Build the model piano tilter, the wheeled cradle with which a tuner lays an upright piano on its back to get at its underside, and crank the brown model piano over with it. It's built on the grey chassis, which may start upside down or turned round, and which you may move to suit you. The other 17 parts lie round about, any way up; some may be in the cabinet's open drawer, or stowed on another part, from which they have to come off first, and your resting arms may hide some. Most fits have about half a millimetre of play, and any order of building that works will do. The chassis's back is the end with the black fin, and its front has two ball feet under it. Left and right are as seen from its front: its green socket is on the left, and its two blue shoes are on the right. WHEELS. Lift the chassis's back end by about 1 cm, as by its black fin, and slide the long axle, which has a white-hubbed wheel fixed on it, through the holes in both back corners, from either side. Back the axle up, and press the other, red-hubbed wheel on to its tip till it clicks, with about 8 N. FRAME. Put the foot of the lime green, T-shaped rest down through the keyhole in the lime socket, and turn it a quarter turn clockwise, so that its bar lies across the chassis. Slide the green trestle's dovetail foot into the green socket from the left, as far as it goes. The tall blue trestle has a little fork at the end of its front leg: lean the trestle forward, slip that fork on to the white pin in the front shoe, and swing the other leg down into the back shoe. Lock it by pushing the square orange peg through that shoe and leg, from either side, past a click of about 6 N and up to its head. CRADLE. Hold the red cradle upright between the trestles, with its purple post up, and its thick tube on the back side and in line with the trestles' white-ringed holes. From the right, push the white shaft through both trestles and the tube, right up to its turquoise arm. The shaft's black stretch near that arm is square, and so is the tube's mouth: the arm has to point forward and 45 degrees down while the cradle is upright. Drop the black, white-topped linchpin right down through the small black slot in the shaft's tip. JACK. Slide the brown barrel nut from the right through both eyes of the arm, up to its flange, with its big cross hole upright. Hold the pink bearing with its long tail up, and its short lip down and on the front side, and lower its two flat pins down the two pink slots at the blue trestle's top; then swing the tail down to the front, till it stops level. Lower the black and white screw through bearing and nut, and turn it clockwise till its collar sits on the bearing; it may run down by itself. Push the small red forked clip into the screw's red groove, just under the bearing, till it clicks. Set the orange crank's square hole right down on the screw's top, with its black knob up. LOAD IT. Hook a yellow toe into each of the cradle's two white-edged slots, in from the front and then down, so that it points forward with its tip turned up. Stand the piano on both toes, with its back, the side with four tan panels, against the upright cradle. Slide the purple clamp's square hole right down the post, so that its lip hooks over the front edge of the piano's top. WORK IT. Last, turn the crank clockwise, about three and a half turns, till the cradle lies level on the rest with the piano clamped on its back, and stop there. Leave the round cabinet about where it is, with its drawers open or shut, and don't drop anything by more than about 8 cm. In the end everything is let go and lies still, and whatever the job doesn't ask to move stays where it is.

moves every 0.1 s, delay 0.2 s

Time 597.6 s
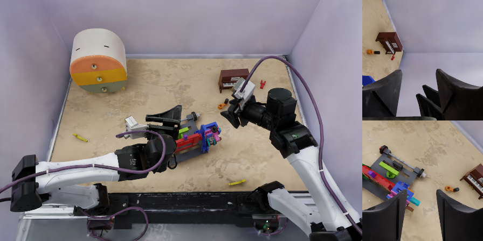C561 R535674362436547561558479578045 L495665355507511599506401511052

R516531533496477454500
R516542533494475454500
R517555533491471456500
R516560533490469458500
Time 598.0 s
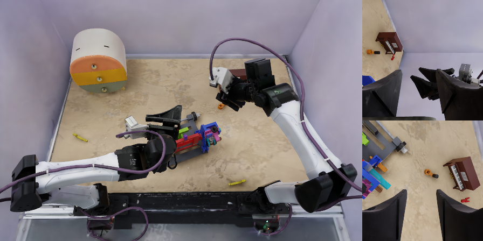C561 R539680374451572550534463586045 L495665355507511599506401511052

R516564533489467462500
R516566532488466465500
R515567531487466469500
R514567530486466472500
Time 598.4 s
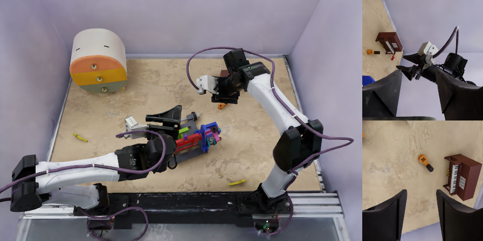C561 R543700387473592529494468595045 L495665355507511599506401511052

R513558525486470477500
R512550519486473482500
R511534510489479487500
R510521504491484491500
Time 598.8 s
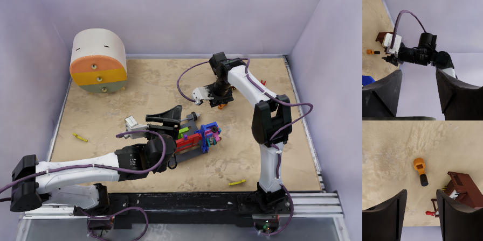C561 R546724400493599510457488589045 L495665355507511599506401511052

R510509498493490494500
R509501496495495496500
R508498493495498497500
R508498492495499498500
